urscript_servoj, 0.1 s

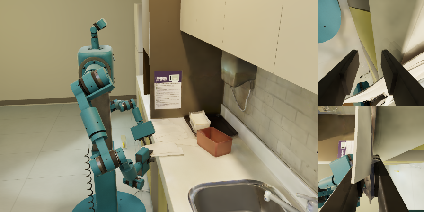R joints 117 -48 -12 75 -131 -57 82, 298 -206 6, 53 85 0, 0 0 -100, 10. L joints 72 111 -19 -82 2 82 -152, 300 -93 -8, 31 -35 -88, 92 -14 38, 30. Camera 125 -1769 884, 13 93 -34, 99 -14 0
servoj([2.0385, -0.8378, -0.2137, 1.3107, -2.2908, -0.9913, 1.4273]) # right
rq_move(220) # right
servoj([1.2586, 1.9444, -0.3332, -1.4250, 0.0262, 1.4358, -2.6571]) # left
rq_move(149) # left

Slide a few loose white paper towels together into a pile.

rq_move(225) # right
servoj([1.2691, 1.9301, -0.3332, -1.4636, 0.0017, 1.4565, -2.6255]) # left
rq_move(154) # left
